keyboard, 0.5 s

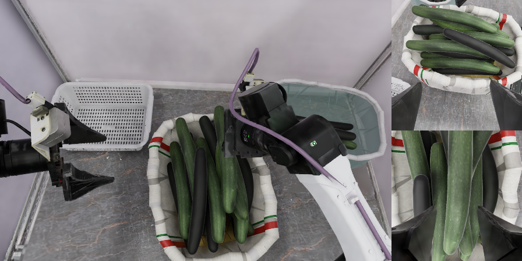R 99 571 280, -24 80 55, 97 19 14, 52. L -170 474 207, 90 31 29, 32 -3 -95, 87. Camera 888, 1 87 49, 100 -1 0

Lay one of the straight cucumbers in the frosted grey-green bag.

R> a2 f2 x1
